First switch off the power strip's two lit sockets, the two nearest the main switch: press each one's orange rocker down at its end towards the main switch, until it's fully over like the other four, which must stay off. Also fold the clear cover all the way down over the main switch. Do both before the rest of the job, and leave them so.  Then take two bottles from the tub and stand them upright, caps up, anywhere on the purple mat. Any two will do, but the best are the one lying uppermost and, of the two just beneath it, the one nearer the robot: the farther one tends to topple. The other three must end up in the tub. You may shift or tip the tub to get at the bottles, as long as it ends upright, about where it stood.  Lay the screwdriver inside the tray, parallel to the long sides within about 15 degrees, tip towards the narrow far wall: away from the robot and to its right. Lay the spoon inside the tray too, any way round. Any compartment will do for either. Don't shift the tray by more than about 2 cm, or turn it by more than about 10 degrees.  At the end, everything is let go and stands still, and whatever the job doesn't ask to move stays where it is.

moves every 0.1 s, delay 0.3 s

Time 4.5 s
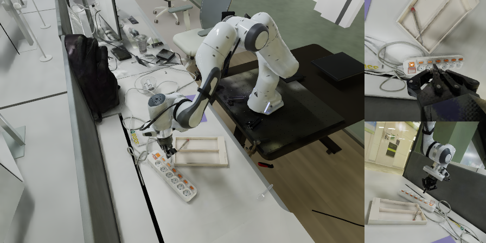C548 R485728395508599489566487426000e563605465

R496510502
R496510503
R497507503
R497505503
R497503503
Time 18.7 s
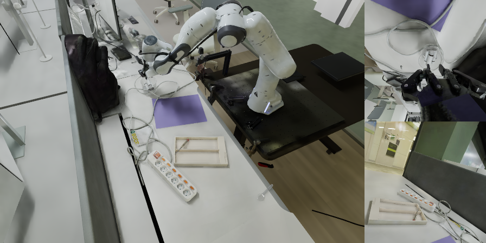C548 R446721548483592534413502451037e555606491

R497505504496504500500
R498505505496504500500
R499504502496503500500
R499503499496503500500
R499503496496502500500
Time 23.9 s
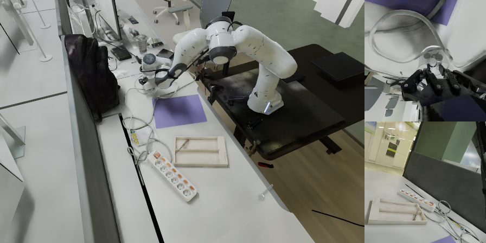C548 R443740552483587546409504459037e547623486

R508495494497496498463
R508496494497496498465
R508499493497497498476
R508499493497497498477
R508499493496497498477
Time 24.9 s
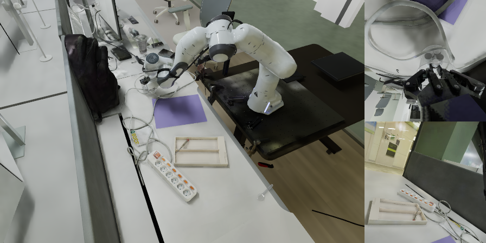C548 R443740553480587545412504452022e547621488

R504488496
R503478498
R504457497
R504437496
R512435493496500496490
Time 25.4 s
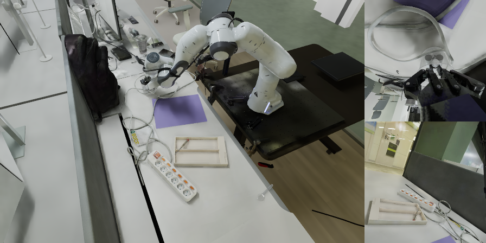C548 R445739551480588543413504451022e549618488

R522441491493500493490
R532460490488499489490
R538477489483498487490
R541490489480498486490
R541495491478498486490
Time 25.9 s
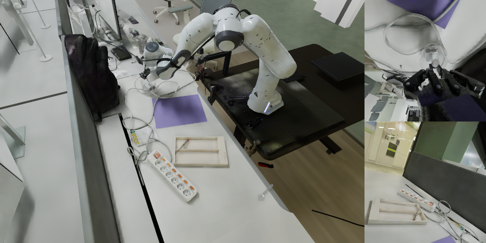C548 R448723548484591537414505450022e554608491

R540497491478498485490
R539497490478498485490
R537497489478498486490
R535497489478499486490
R533497491478499486490
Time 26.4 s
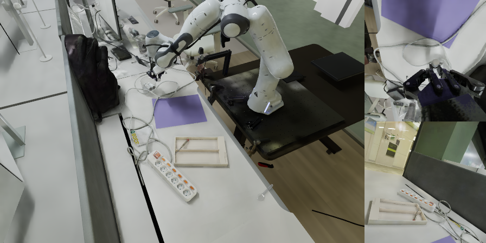C548 R464724543502599512418509444022e560600499

R532497492478499486490
R530498493478499486490
R529499493478500486490
R527502494478500485490
R527505494478500485490
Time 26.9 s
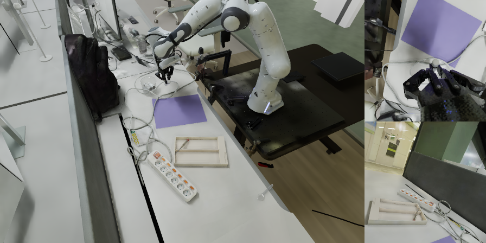C548 R481725537522596485422508438022e561599507

R526507495479499485490
R525508495479499485490
R525508495479500485490
R525508495479500485490
R525511495480500486490
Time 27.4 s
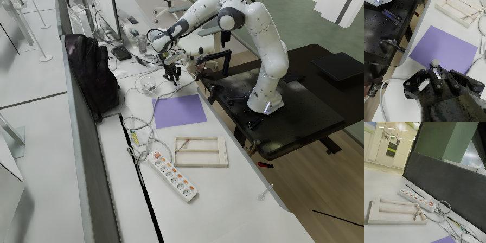C548 R497726531542582461426506433022e559604515

R526514494482500486490
R523520492486501489490
R518524492491501492490
R513523492494502495490
R509518494496502496490
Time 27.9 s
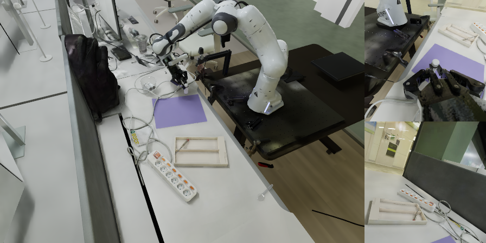C548 R511730526556561445429501429022e555612521

R506515497498503497490
R503514500500503498490
R501514502501504499490
R499514503502504500490
R497513504502504500490
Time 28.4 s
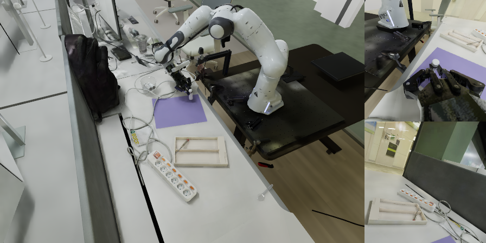C548 R516737522560555442431500428022e553618523

R496513505502504500490
R495514506502503500490
R495516507502503500490
R494516507502503500490
R494514507502504500490
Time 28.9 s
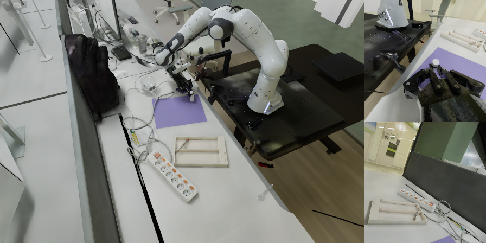C548 R518740521560554441431499428022e553619523

R493511508502504500490
R492508508503504500490
R492508508503504500490
R492508508503504500490
R492508508503504500490
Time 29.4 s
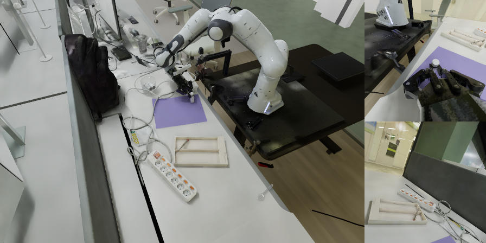C548 R518742521560554441430499428022e552620523

R492508508503503500490
R493508508503502500490
R494508507503501500490
R494508506
R495508506
R495508506
R498504503501501500526
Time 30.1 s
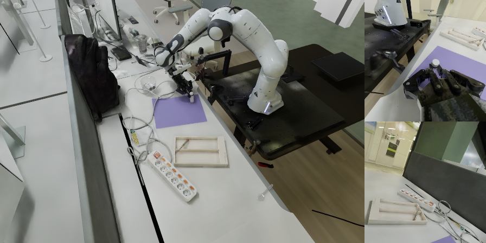C548 R518742521559554440429499429022e552620523

R501500499500500500526
R501500499500500500525
R502499499500500500517
R491482511501500500508
R480466522503500500500
R467456527508502502500
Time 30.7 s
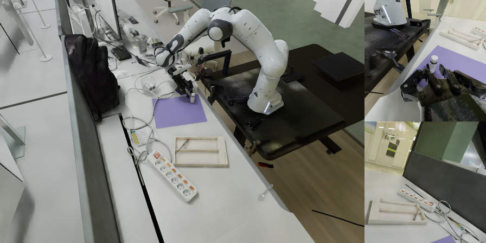C548 R517742521558555440429499430048e552620523

R461452528513503503500
R460456523517503504483
R462462518519503504483
R473473513517502502486
R472481512519502503500
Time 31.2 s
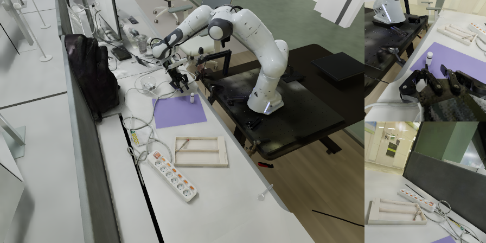C548 R504732530552564443426500432044e553618523

R470485514520502504500
R475488514518502503500
R472487515519502504500
R469487517520503504500
R474488515518502504500
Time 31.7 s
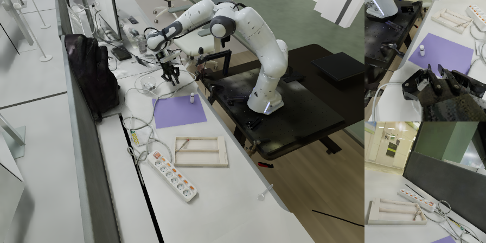C548 R490726534544578455423507436030e554614519

R471488515519503504500
R467488515520503505500
R472490514518503504500
R469491514519503504500
R466493515520503505500
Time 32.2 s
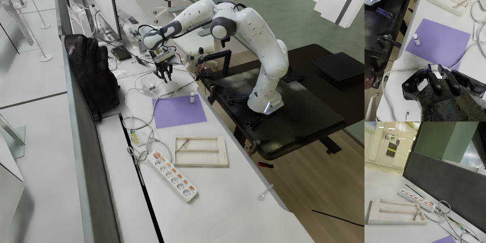C548 R477723539535589471419512442030e553613514

R471495514518503504500
R467498514519503504500
R463501516520504504500
R467502515518503504500
R466504515518503504500
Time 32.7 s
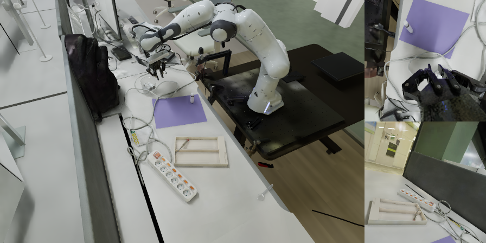C548 R464720543525596488416516448030e551614510

R468505515517503504500
R470505515517503503500
R478503512514502502500
R484507510511501501500
R490509509509501501500
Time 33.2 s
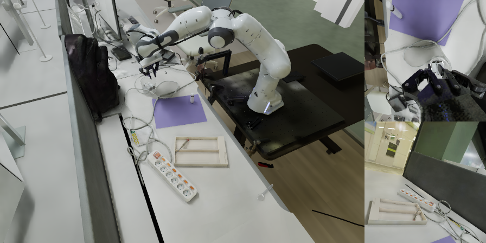C548 R451722547518598505412518455030e548619506

R493511510507501500500
R495510509507501500500
R496508508506500499500
R496507507506500499500
R497506506506500499500
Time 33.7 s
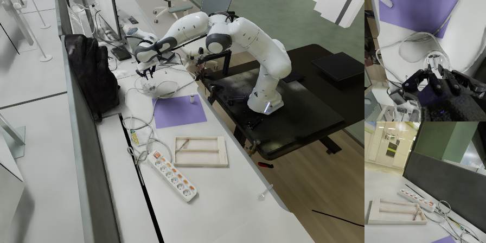C548 R446725550515598512411519458030e546624505

R496507506506501500500
R498505505506501499500
R499502504505500499500
R500499503505500499500
R500498502504500499500
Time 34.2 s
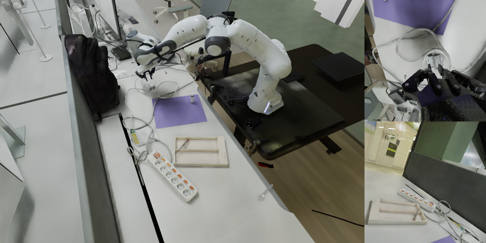C548 R445729551514598514411519459030e545627505

R501497502504500498500
R501497502504500498500
R501498501503500498500
R502499500
R503500500
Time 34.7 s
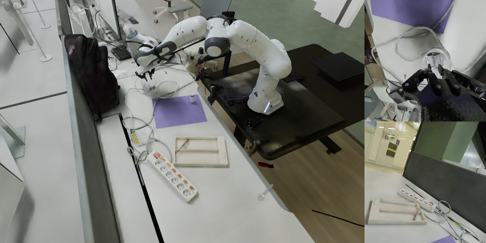C548 R445729552514598517411520459030e545627505

R503499500
R503499500
hold
hold
hold
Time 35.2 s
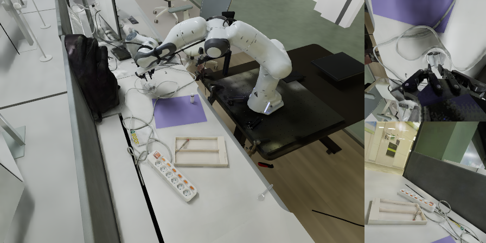C548 R445729552515597519411522460030e544628504

hold
R501504500499493500500
R501508500498486500500
R503517500497482499500
R503525501496481500500
R503530502497486501500
R503530503497491502500
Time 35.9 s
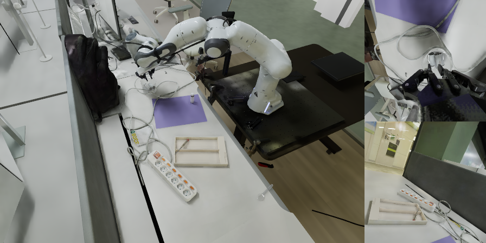C548 R445730552516597520415523453030e544628504

R502527503498494502500
R501522502498495502500
R500517502498496502500
R499513501498496502500
R498512500498496503500
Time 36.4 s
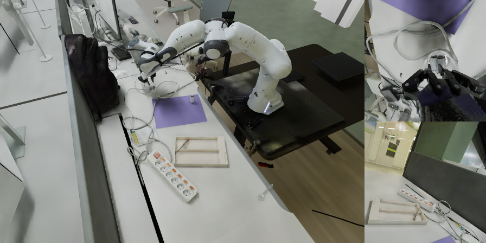C548 R447739553515597520419524446030e544631505

R498514500498496503500
R498516499498497503500
R499518499497497502500
R498517498497497502500
R497515496497497503500
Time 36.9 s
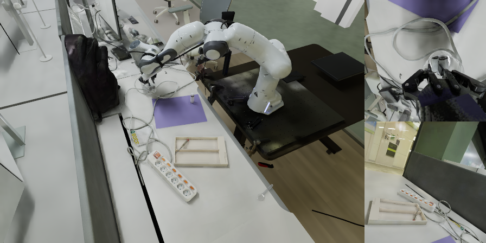C548 R448741555515597521420524446030e543632505

R497515496497497503500
R497515496497497503500
R497515496497497503500
R497515496497497503500
R497515496497497503500
R497514496497497503500
R497514496497497503500
R495506500498497502500
R493498504498496501500
R490500507498496501500
R488502508498496501500
R490504506498497500500
R493504503498497500500
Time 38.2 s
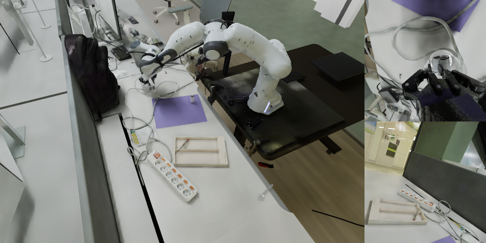C548 R447741556515597521420524445030e543633506

R495504501498497500500
R497506500498497500500
R498508500498497500500
R499509500498497501500
R499512500497497501500
